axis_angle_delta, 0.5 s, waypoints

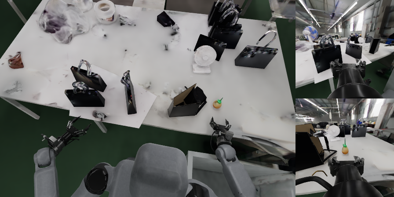R 509 -410 92, 89 -2 -46, -2 -100 -1, 88. L 297 450 175, 89 -36 -29, -37 -93 1, 88. Camera -3 -5 1269, 43 8 -90, 19 -98 0

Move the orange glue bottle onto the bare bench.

right position: 11.2 -0.1 -5.3; rotation: -0.06 -0.27 -0.96 8.1
